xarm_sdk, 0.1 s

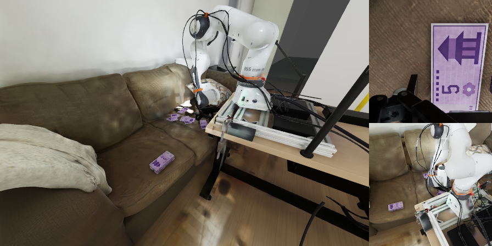R 256 -35 180, -9 -3 -100, 78 62 -9, 88. Camera -76 812 779, 44 -70 -56, -85 -53 0
arm.set_servo_cartesian([255.5, -35.2, 180.2, -174.7, -1.7, 128.7])
arm.set_gripper_position(846)

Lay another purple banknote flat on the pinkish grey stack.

arm.set_servo_cartesian([261.6, -35.7, 174.3, -175.7, -0.5, 129.2])
arm.set_gripper_position(850)
